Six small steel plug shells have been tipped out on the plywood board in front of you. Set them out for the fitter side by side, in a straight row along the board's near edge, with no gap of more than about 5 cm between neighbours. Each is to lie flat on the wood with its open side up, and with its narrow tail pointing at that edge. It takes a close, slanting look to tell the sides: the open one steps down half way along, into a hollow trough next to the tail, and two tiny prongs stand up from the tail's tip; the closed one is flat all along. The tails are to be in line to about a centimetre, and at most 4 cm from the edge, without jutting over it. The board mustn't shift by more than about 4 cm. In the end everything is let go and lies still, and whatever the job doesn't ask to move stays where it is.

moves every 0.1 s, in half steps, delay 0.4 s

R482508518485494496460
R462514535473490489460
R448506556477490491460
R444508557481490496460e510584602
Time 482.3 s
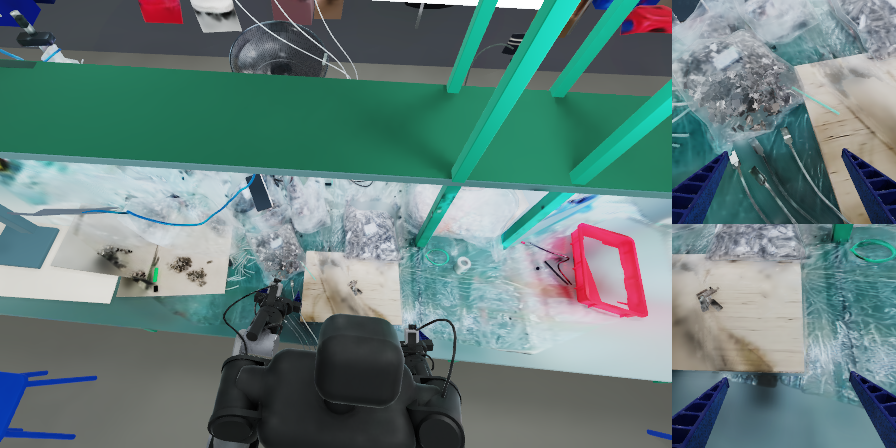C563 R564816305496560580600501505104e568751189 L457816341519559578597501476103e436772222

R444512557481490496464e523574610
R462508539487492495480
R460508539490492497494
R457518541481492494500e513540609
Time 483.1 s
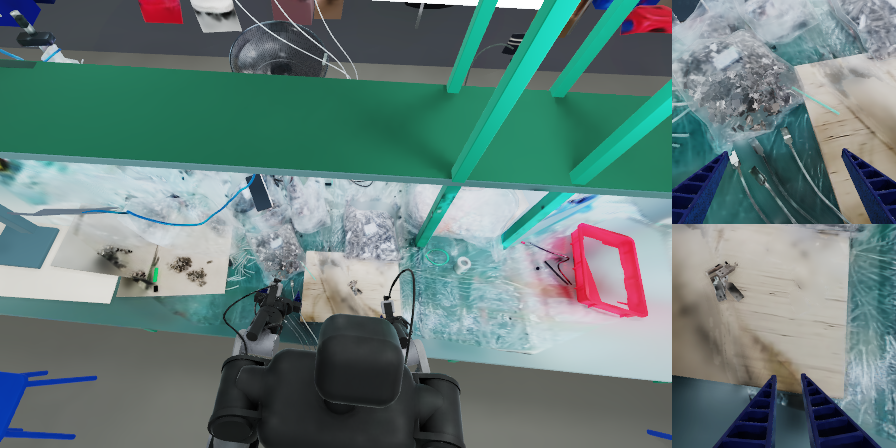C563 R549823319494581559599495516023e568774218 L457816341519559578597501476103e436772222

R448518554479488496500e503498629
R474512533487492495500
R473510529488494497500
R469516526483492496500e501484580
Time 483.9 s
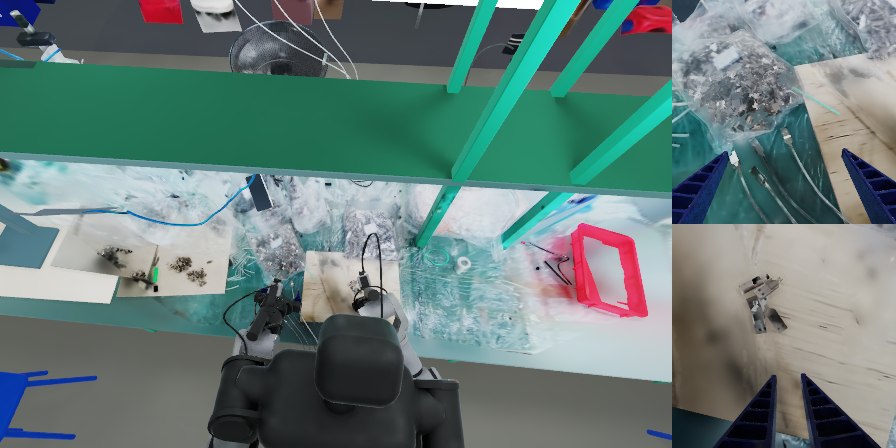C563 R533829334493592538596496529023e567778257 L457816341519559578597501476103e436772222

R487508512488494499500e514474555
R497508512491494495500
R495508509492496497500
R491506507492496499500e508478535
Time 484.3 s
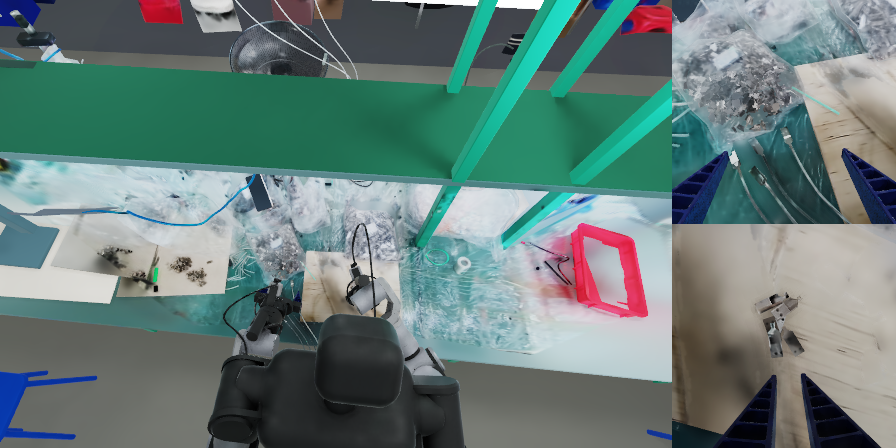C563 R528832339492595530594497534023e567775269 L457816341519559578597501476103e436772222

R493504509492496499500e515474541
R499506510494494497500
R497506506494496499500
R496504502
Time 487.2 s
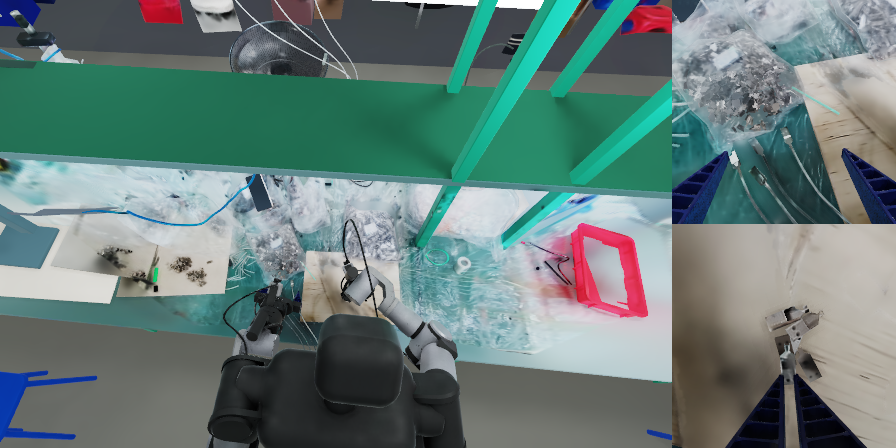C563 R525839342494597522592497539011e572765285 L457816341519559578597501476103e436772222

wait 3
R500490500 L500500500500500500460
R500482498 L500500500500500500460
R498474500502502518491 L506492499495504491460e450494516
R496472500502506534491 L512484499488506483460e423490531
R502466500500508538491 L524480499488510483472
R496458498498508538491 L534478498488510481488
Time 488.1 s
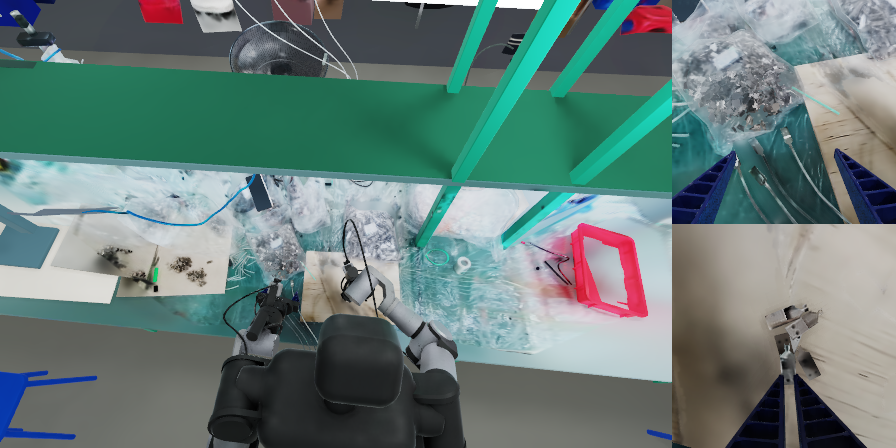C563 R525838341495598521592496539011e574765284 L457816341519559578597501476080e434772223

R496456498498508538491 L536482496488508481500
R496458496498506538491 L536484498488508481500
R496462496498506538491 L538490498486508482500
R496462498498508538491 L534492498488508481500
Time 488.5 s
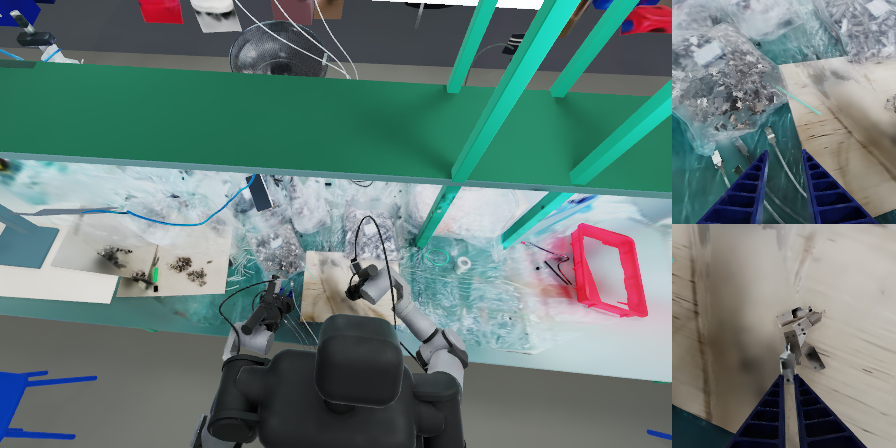C563 R524831341474594522592517536011e582766279 L462814340530563572595487472031e424771228

R496466496496508539491 L534492498488508481500
R495466495494506539491 L532494498486506482500
R497472494494506539491 L534494498486508482500
R498472496494506539491 L532496496488508481500
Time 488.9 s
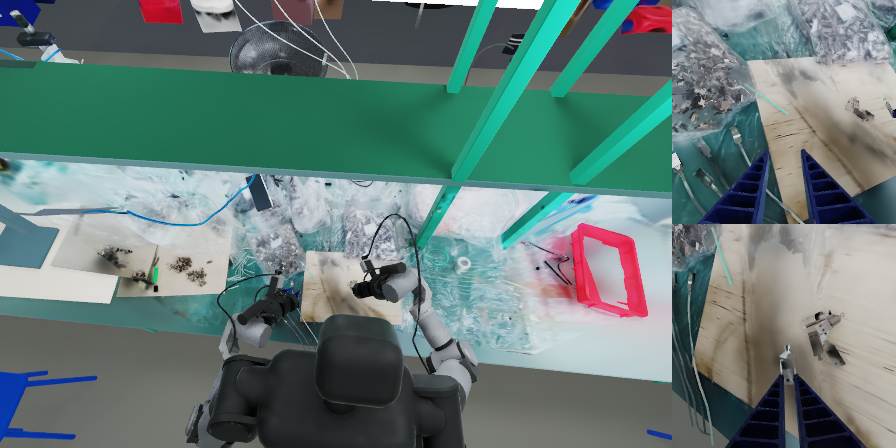C563 R522823340449583522584543532011e588767272 L470811339543564564590470469031e420772234

R500488498461536531491 L530496498488508481500
R502498502428562524491 L530496498486508480500
R500500500418566524491 L528496499486508482500
R500502500418568526491 L526498499486508482500
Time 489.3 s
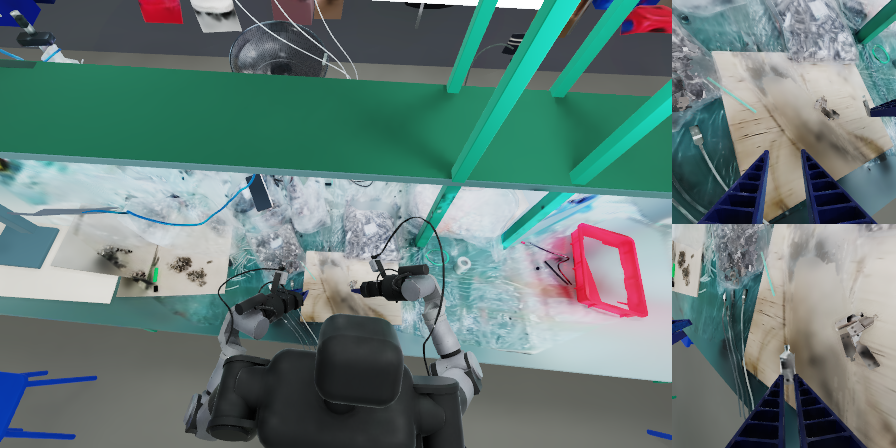C563 R520815339428566522569567528011e591768266 L478810338556562554583454468031e418772241

R500502498418568526491 L528498499488508481500
R502502498416568524491 L526500499488506481500
R502502500418566524491 L526500497486508482500
R500502498418566524491 L528498497486508480500
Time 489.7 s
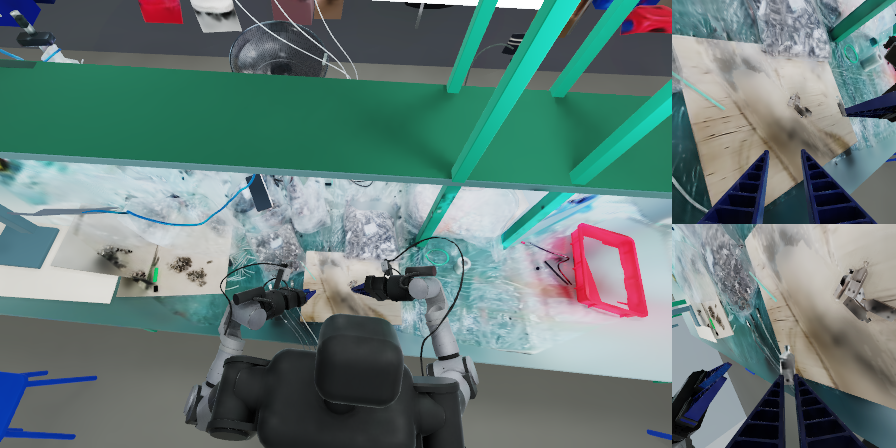C563 R520814339425562522553577464011e588770264 L485808337568558545573439468031e417773246

R502502498418568524491 L526498499486508480500
R500500498418568524491 L526498497486508480500
R500500498418568524491 L524498499488508481500
R500500498420566523491 L524500499486508482500
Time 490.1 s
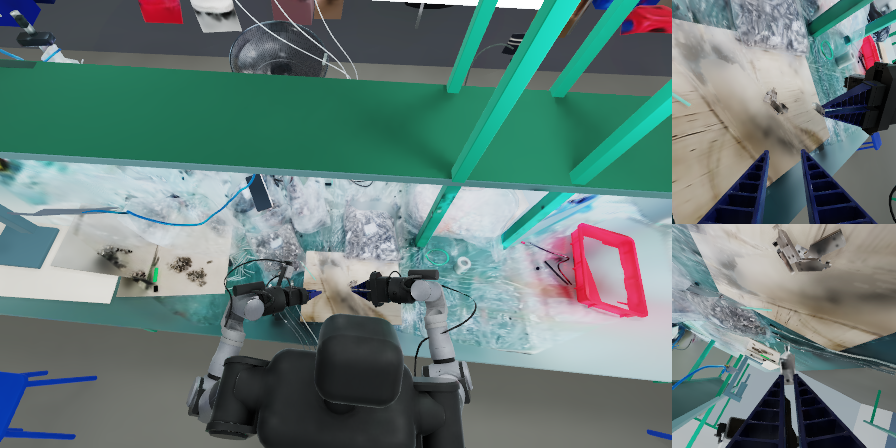C563 R520814339425562522507540409011e585773262 L490808337578551535561427471031e418773252

R500498500420566525491e496506480 L524500499486508480500
R500498500418568526491e500504482 L524498497486508480500
R502502496418566522491 L522500497486508480500
R498500496420566523491 L522498499488508479500
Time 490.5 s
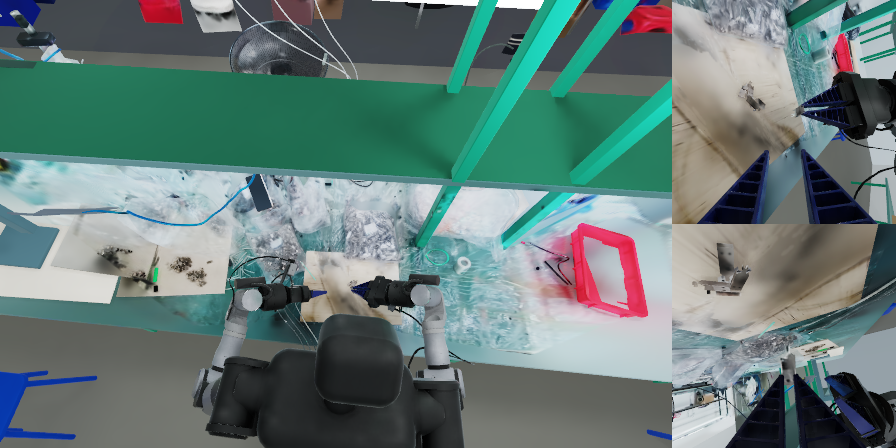C563 R520814339425562521457478413011e581775258 L496807336587542526548416475031e420774257

R494486497453538530491 L520500500486508480500
R489476495484510536491e511498493 L518500500486508480500
R491480495490502537491e520494498 L518500500486508480500
R491488495492502535491 L518498500486508480500
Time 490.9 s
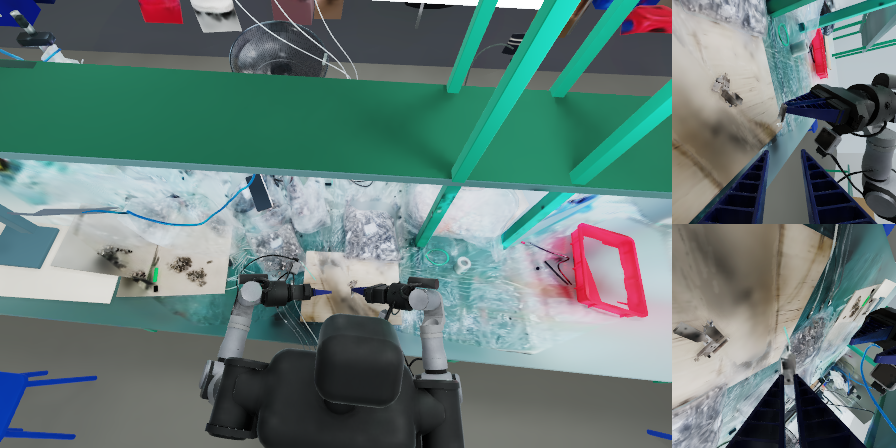C563 R520814339425562521434430472011e579776255 L500806335594531516534408481031e424775263

R488486497492502537491 L516498500488508479500
R486486498491502539491 L514498500488508479500
R486490500491500539491e498496520 L510500501486508480500
R484494500491500539491e501494528 L508500503486508480500
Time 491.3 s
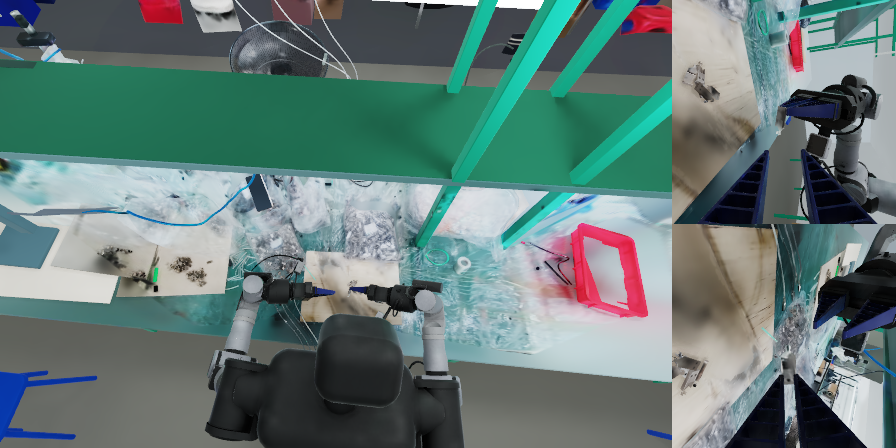C563 R518809338413544521453412491011e578776254 L504806335598518508518402489031e428776270

R490502499492500531491 L514500502491504489500
R492502499493498527491 L520500502
R496500500495498523491 L520500500e496498502
R496500502496500515491 L514500498e492496503
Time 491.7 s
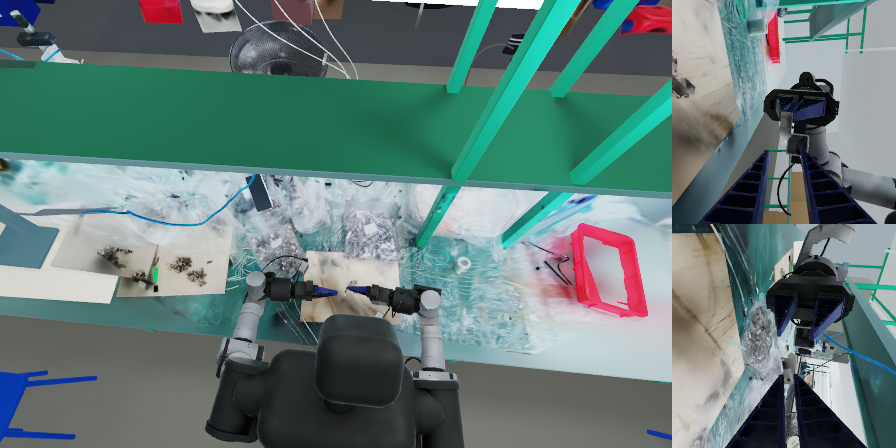C563 R514806338404518519481402495011e576776258 L507806334600503501503400497031e433774279

R498500500497500506491 L508504497
Re515496504 L510500501
Re516496502 L512500501
R498506496 L514500498
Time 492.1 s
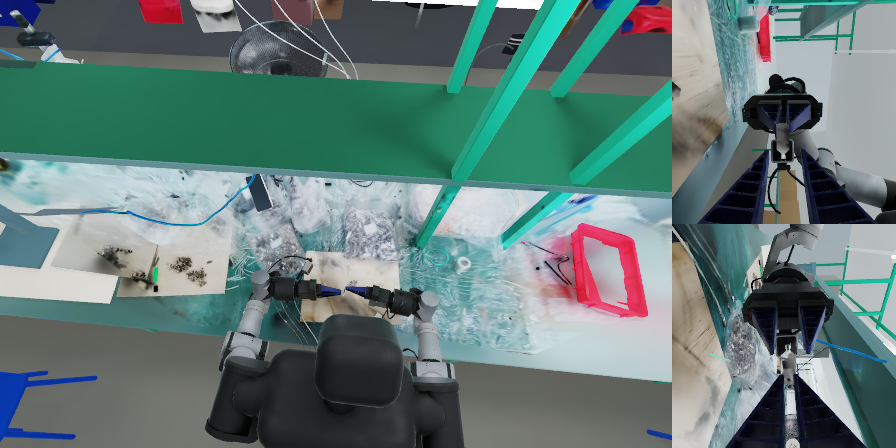C563 R513806338402502518498400500011e575775264 L510805335600500500500400500031e435773282

L512500499
L508500499
L504500500
hold
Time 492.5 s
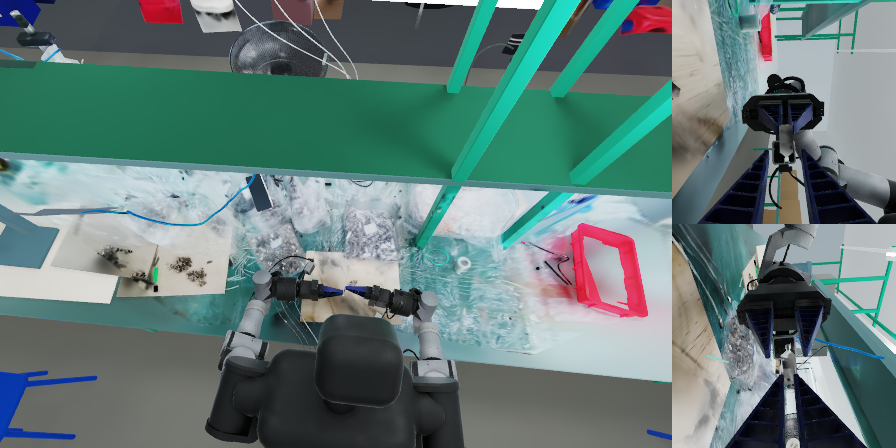C563 R513806338402500518500400501011e576775265 L512806335600500500500400500031e435773282

hold
hold
hold
hold
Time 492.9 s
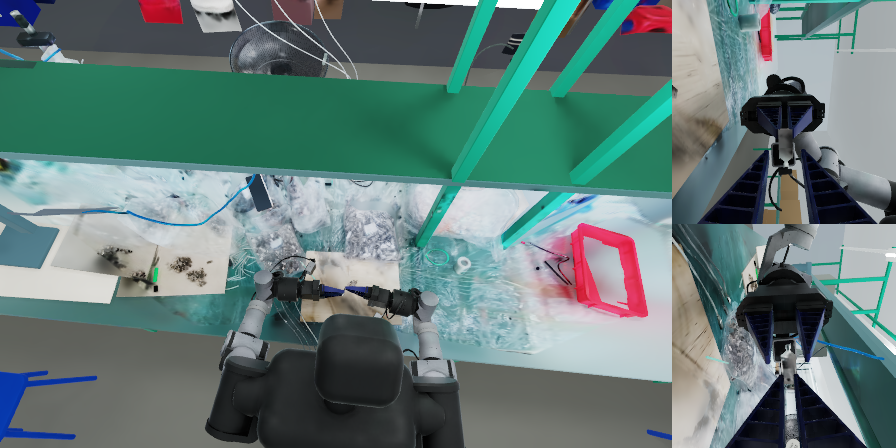C563 R513806338402500518500400500011e576775265 L513806335600500500500400500031e436774282

L500500500500500500470
L500500500500500500470
L500500500500500500483
L500500500500500500490
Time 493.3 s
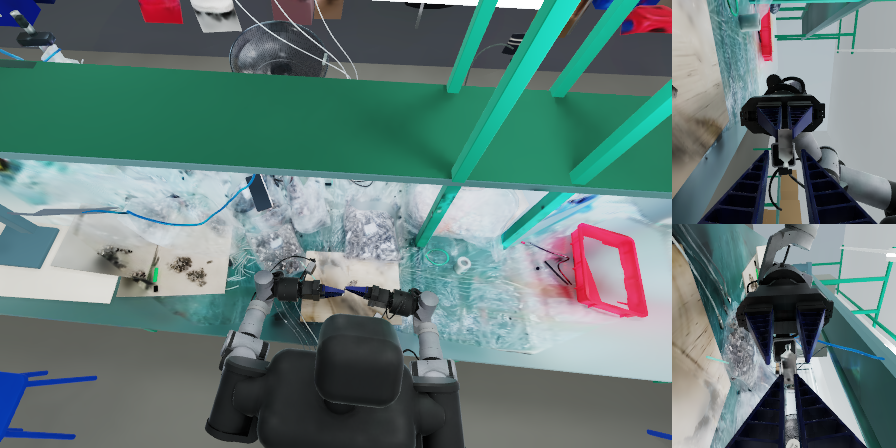C563 R513806338402500518500400500011e576775265 L513806335600500500500400500031e436774282

L500500500500500500490
L500500500500500500490
hold
hold
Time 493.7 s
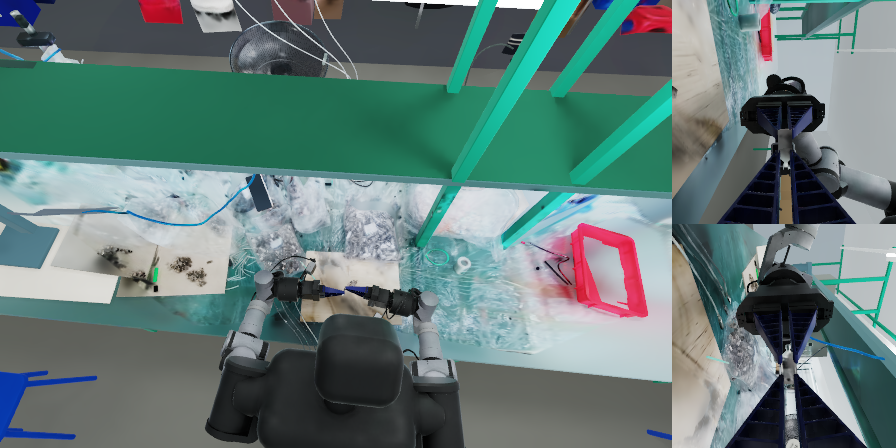C563 R513806338402500518500400500011e576775265 L513806335600500500500400500011e436774282

hold
hold
R500500500500500500514
R500500500500500500512
R500500500500500500510
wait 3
R522500495 L492500501
R543500493 L484500500
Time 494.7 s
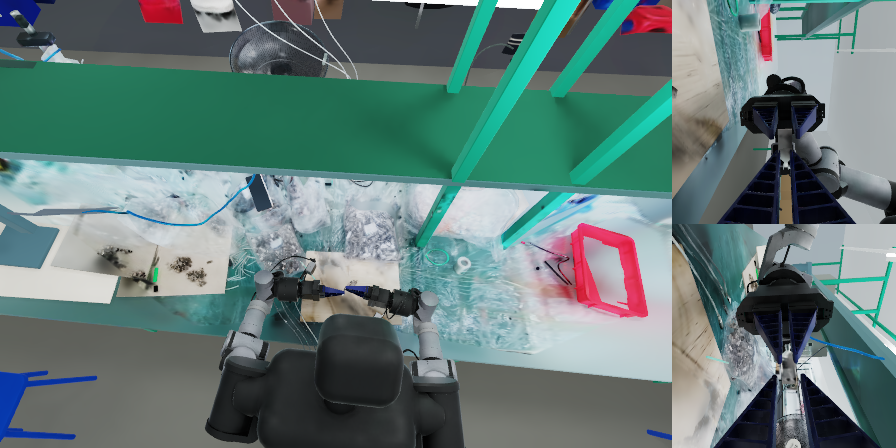C563 R513806338402500518500400500022e577774265 L513806335600500500500400500011e435774282

R543502493508500485500 L476506499504498516490
R530504495515500470500 L473512497506494532490
R527504489518498466500 L474524487508494537490
R528508485518498466500 L477532478510496537490
R528514483518496464500 L479538476509496539490
R526516479516494464500 L483538478508496537490
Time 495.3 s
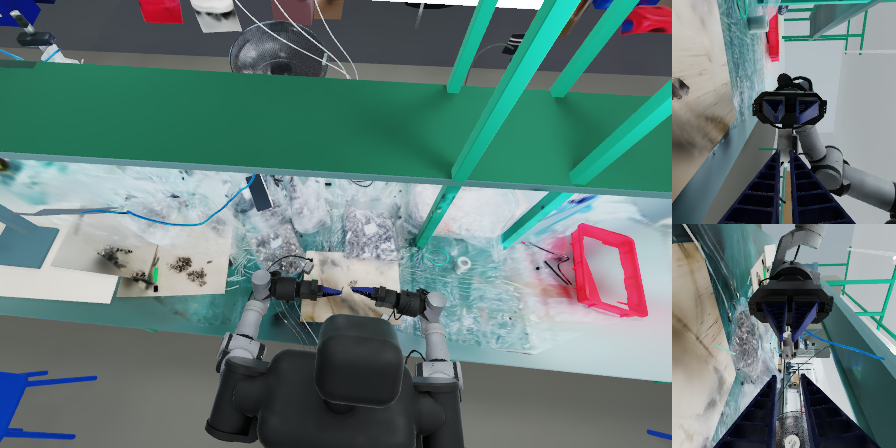C563 R520806337402507518492400497022e581774262 L510807335600508501508400500011e432774279

R522516479516494464500 L488536479508496537490
R518518480516492466500 L489536479508496537490
R514518480516490466500 L491532479508496537490
R514520480514490464500e532484480 L491532479508496537490
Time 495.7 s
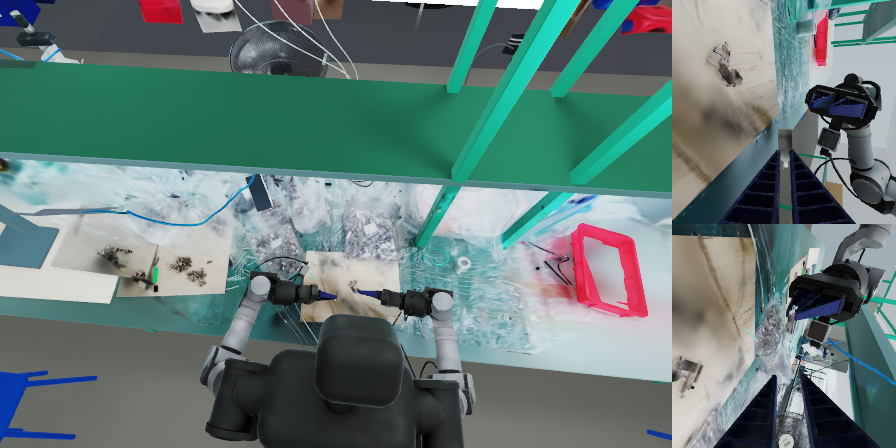C563 R526809335406530518467407484022e588773254 L506814332593536506536407496011e423774270

R510518479514490464500e530484484 L494528483508496537490
R508520479514488464500 L496528482508496537490
R504518481512486466500 L496526482508498537490
R504516483510486467500 L498526482508498535490
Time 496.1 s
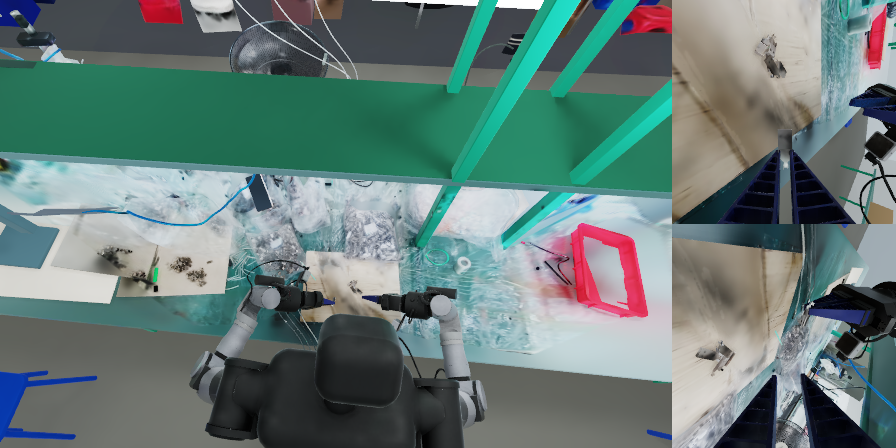C563 R530813331416551518446421471022e593771250 L503822328579560513561421493011e418772265

R502512486510484467500 L500522486508496535490
R502512486510482467500 L500524484506496538490
R501512488510482465500 L501520488506496538490
R501510488508482465500 L501520488506496538490
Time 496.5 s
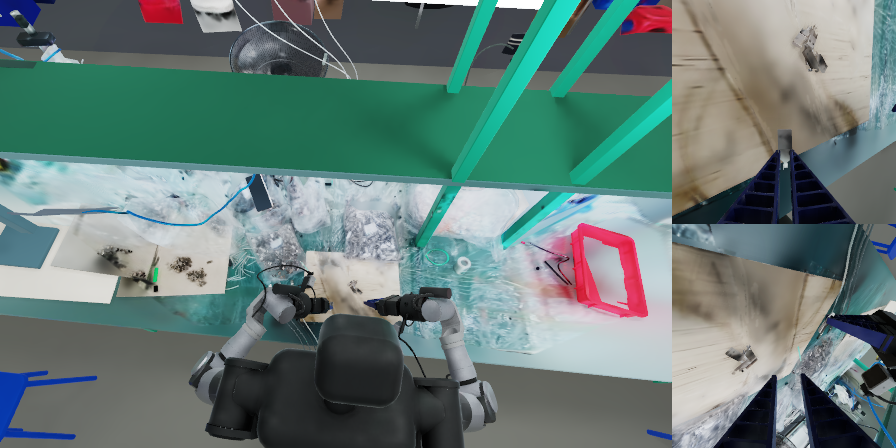C563 R532818328431570517430441460022e598768248 L501829326559579520581442492011e419773265

R497504490506480467500 L501518490508496537490
R499504494506482469500 L501518490506498534490
R498500498504488479500 L501512492503500522490
R498498496501496494500 L498510496505498524490
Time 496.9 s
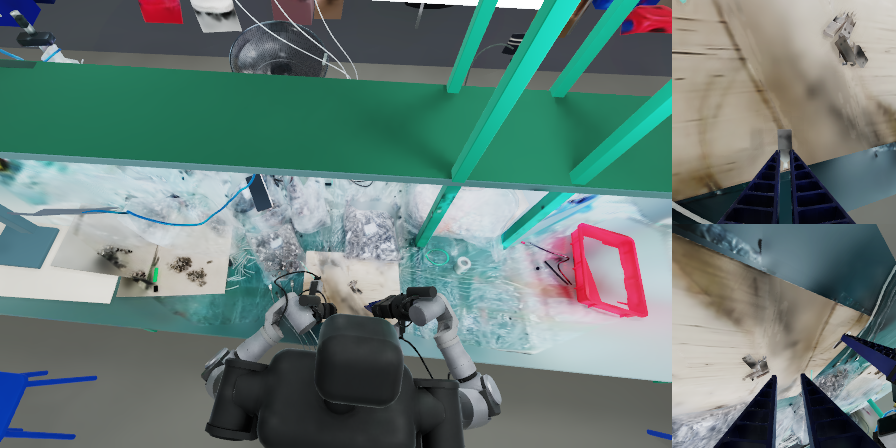C563 R534821325449585515423463448022e600766252 L500834324534590527594467493011e427776267

R498498500 L494510499508494533490e547498539
L502510496505498522490e528494537
L500512500501502508490
L494514501
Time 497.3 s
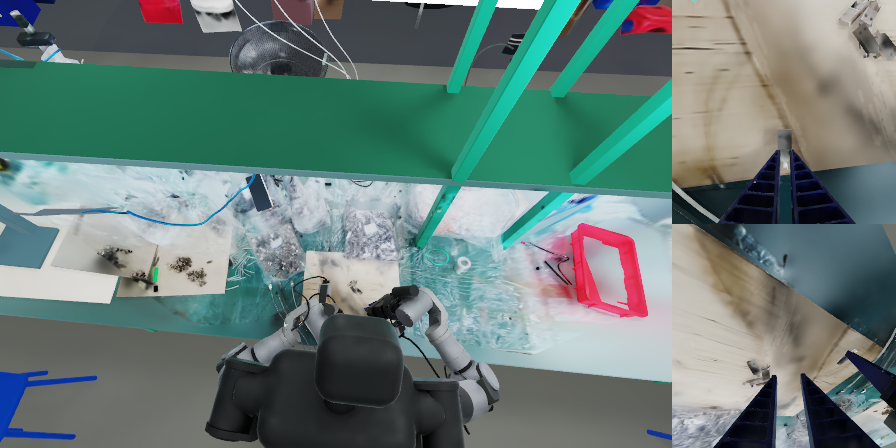C563 R534822324463592514424478439022e600765258 L500837323513594532599488495011e436778270

L494514501
L496508498
L496504498e493496513
L496504498e493494513
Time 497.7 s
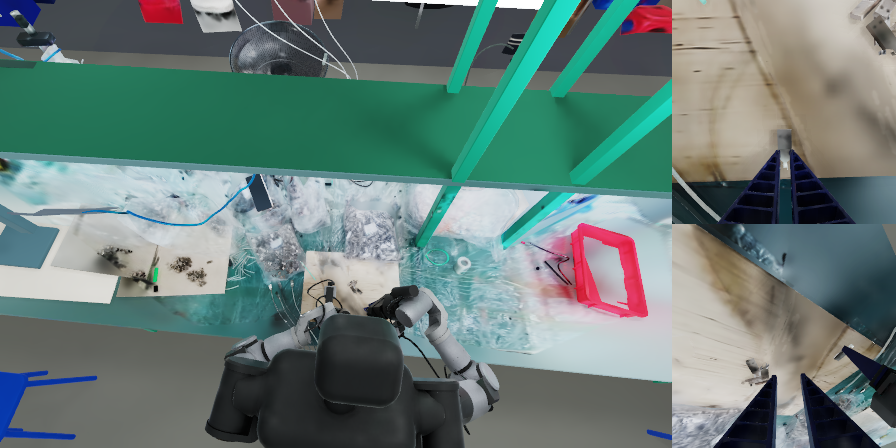C563 R534822324463592514424479439022e600765258 L500839323502594534600499496011e441777275

L494502503
L494502501
L496502500
L496502498
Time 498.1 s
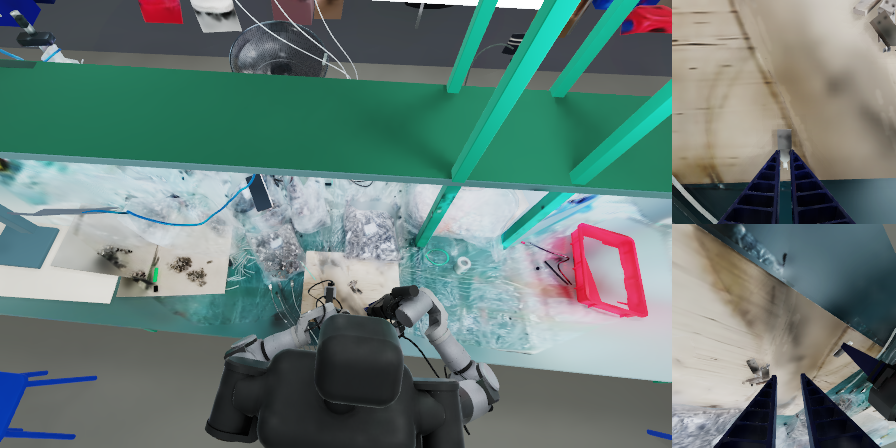C563 R534822324463592514424479439022e600765258 L500840323502594534600499496011e440777275

hold
hold
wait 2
L500500500500500500514
L500500500500500500512
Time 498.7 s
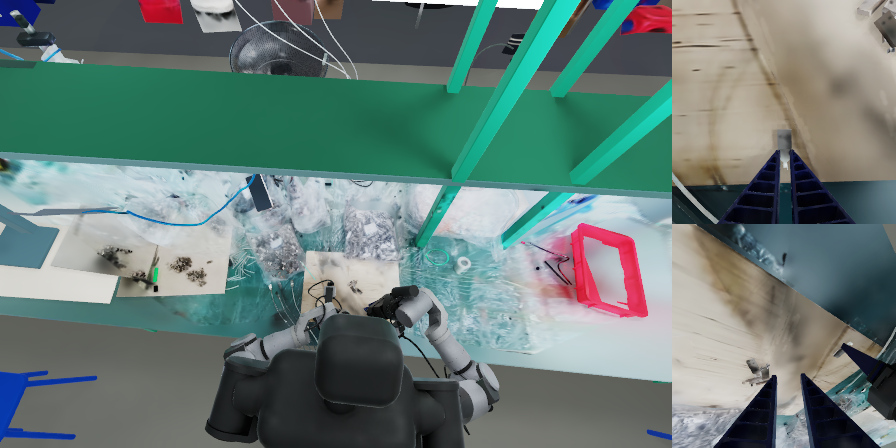C563 R534822324463592514424479439022e600765257 L500840323502594534600500496011e440777276

L500500500500500500509
hold
hold
hold
R497514523501492488500 L500488500
